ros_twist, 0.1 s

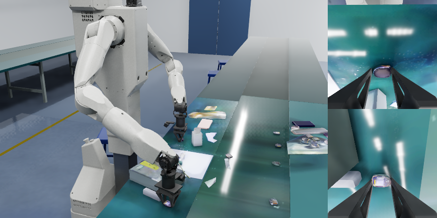R 494 -576 13, 1 0 -100, 96 -27 1, 42. L 354 68 12, 1 0 -100, 0 100 0, 48. Base. Camera 866 -1683 875, -31 89 -34, 94 33 0

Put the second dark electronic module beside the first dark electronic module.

right_twist: {linear: {x: 0.016, y: 0.084, z: 0.063}, angular: {x: 0.07, y: -0.07, z: 0.08}}
right_gripper: {position: 0.000}
left_twist: {linear: {x: -0.062, y: -0.051, z: 0.084}, angular: {x: -0.02, y: 0.09, z: -0.06}}
left_gripper: {position: 0.050}
cmd_vel: {linear: {x: 0.000, y: 0.000}, angular: {z: 0.00}}
